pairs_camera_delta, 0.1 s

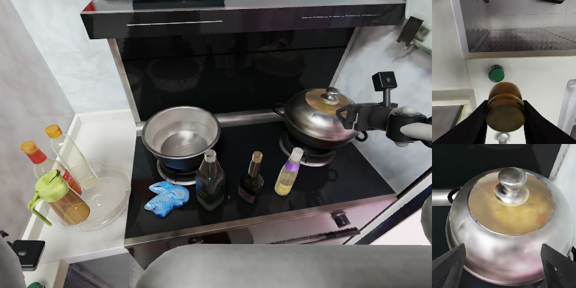R 394 -93 621, -14 -29 95, 99 -9 12, 74. L -394 254 398, 0 71 70, 15 69 -70, 32. Base. Camera 637, 2 -70 -72

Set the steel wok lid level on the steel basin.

R: position x=+12 y=-34 z=-2 rotation rx=-3.9 ry=-0.4 rz=-1.3 grip=-1 | L: position x=-49 y=+20 z=+5 rotation rx=+0.6 ry=+0.4 rz=+1.2 grip=-32 | base forward=+0 left=+0 turn_left=+0.0
